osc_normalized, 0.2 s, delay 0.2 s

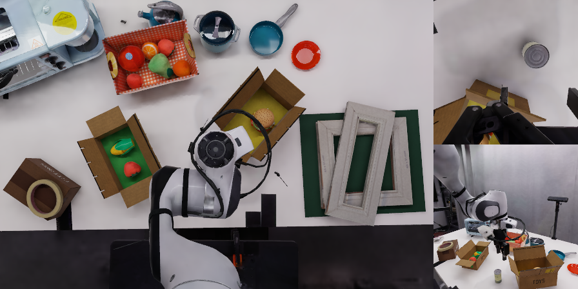R 462 -33 168, -2 -1 -100, 31 95 -1, 70. Camera 441 -23 1165, 6 -2 -100, 0 -100 2

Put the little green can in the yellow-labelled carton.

[-0.010, 0.011, -0.023, -0.005, 0.006, -0.035, -0.58]
